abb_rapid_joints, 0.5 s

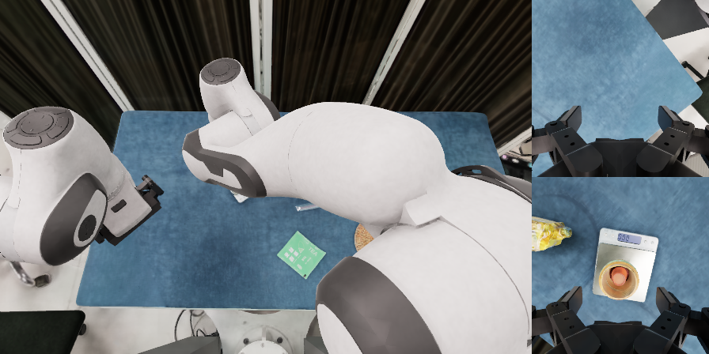R joints 16 26 13 -111 -9 136 124, 546 48 113, 0 -1 -100, -71 71 -1, 82. L joints -7 -30 5 -157 6 124 82, 346 241 229, -5 5 -100, -72 69 7, 85. Camera 174 -29 843, 40 1 -92, 0 -100 -1
T_ROB_R: MoveAbsJ [16.4,26.2,12.9,-110.9,-8.7,136.0,124.4], vmax, fine, tool0;
T_ROB_R: g_MoveTo 82.4;
T_ROB_L: MoveAbsJ [-7.5,-29.7,4.6,-157.0,6.1,124.5,81.6], vmax, fine, tool0;
T_ROB_L: g_MoveTo 84.8;

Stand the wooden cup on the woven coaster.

T_ROB_R: MoveAbsJ [17.3,32.4,11.7,-110.1,-10.5,141.4,125.6], vmax, fine, tool0;
T_ROB_L: MoveAbsJ [-7.5,-29.7,4.6,-156.9,6.1,124.5,81.6], vmax, fine, tool0;
